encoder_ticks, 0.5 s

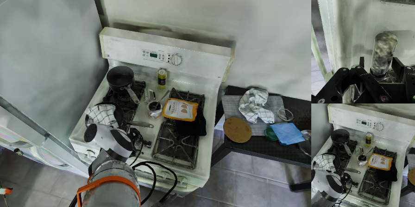R joints 52 -3 -26 -143 -45 137 152, 457 136 34, 27 -38 -88, 96 2 28, 52. Camera 179 -9 891, 53 11 -84, 21 -98 0
2638,2016,1755,418,1538,3605,3773,52

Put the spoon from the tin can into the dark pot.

2646,1850,1802,473,1598,3397,3646,51
